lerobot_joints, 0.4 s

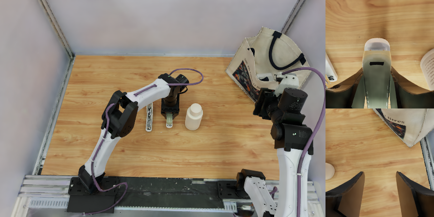R joints -8 46 63 -47 0 1, 245 -342 295, 85 -12 -51, -15 -99 -1, 50. L joints -42 134 112 -61 -5 -40, 329 -6 41, 13 -1 -99, -3 -100 1, 29. Camera -174 10 970, 50 2 -86, 2 -100 -1
{"right_j1.pos": -8.5, "right_j2.pos": 45.8, "right_j3.pos": 62.9, "right_j4.pos": -46.8, "right_j5.pos": -0.4, "right_j6.pos": 0.6, "right_grip.pos": 55, "left_j1.pos": -42.4, "left_j2.pos": 133.7, "left_j3.pos": 112.0, "left_j4.pos": -61.3, "left_j5.pos": -4.9, "left_j6.pos": -40.3, "left_grip.pos": 32}

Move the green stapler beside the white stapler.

{"right_j1.pos": -8.5, "right_j2.pos": 45.8, "right_j3.pos": 62.9, "right_j4.pos": -46.8, "right_j5.pos": -0.4, "right_j6.pos": 0.6, "right_grip.pos": 54, "left_j1.pos": -41.6, "left_j2.pos": 136.4, "left_j3.pos": 111.1, "left_j4.pos": -58.9, "left_j5.pos": -5.1, "left_j6.pos": -41.0, "left_grip.pos": 20}
